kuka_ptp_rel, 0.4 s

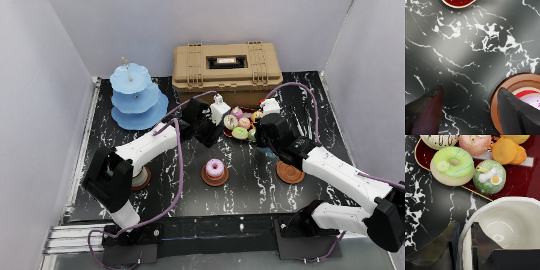R joints 37 67 46 -18 21 16, 297 -154 163, 80 14 -58, 17 -99 0, 11. L joints -38 96 70 -22 11 10, 317 15 131, 40 -56 -73, -80 -60 2, 48. Camera -163 50 934, 52 0 -86, -4 -100 -2

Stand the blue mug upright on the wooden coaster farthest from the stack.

R: PTP_REL {A1 -4.36, A2 -10.71, A3 -6.66, A4 -3.22, A5 -3.39, A6 -2.57}
R: GRIP(0.0)
L: PTP_REL {A1 -2.66, A2 9.01, A3 9.19, A4 0.14, A5 -1.45, A6 -1.08}
L: GRIP(48.2)
